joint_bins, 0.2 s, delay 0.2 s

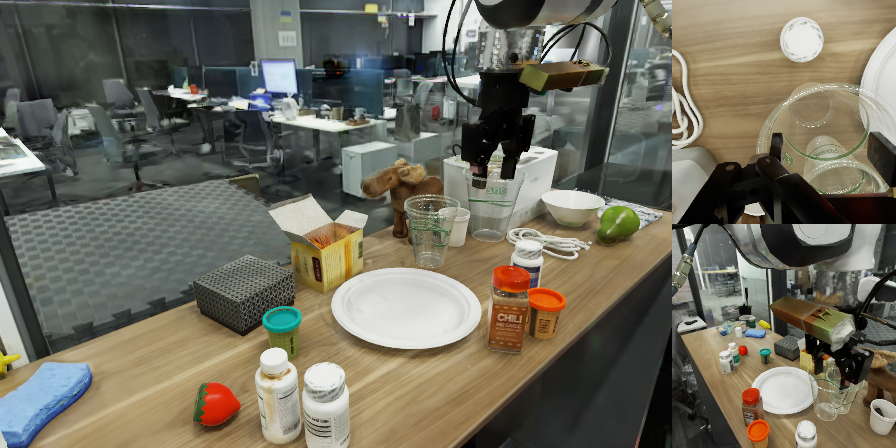R joints -17 14 -5 -114 1 129 -10, 558 -227 173, 1 0 -100, 24 97 0, 62. Camera 289 432 376, 63 -68 -37, -74 -67 -4

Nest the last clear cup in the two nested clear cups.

130 141 130 156 129 113 131 189
